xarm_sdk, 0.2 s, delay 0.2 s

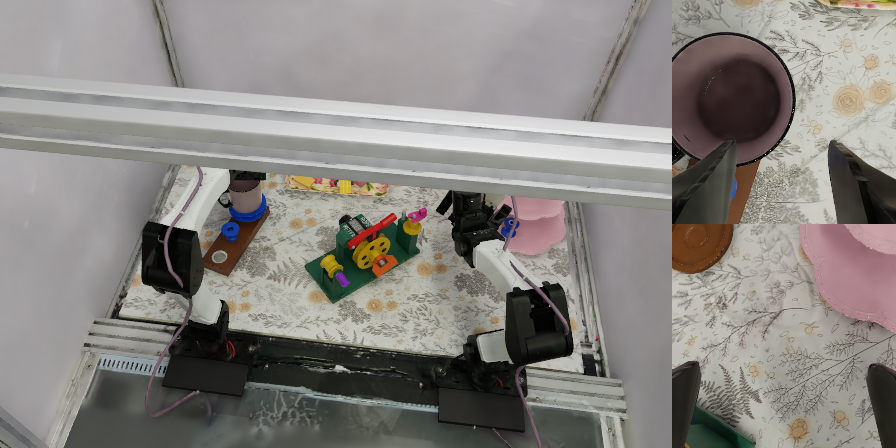R 347 -253 179, 89 -21 -40, -33 -90 -28, 86. L 363 271 227, 74 0 -67, 5 -100 6, 46. Camera -585 -59 1262, 62 8 -78, 13 -99 0
right.set_servo_cartesian([347.4, -253.3, 178.9, -144.8, -60.6, -52.0])
right.set_gripper_position(850)
left.set_servo_cartesian([363.3, 271.4, 226.5, 175.0, -47.5, 6.5])
left.set_gripper_position(456)

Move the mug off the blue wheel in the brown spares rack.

right.set_servo_cartesian([347.4, -253.3, 179.0, -144.7, -60.6, -52.0])
left.set_servo_cartesian([356.8, 266.3, 214.0, 179.4, -35.5, -3.6])
left.set_gripper_position(389)
